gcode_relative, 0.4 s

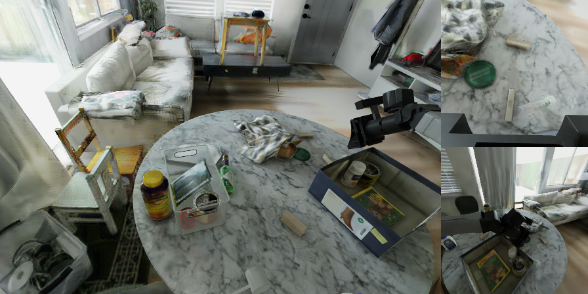R 459 -339 143, 62 -28 -73, -33 -94 8, 36. Camera 295 453 604, 59 -51 -63, -61 -79 6

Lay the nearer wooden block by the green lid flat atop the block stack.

G91 G1 X-0.5 Y0.2 Z-1.2 A0.0 B0.0 C0.0 S35.9
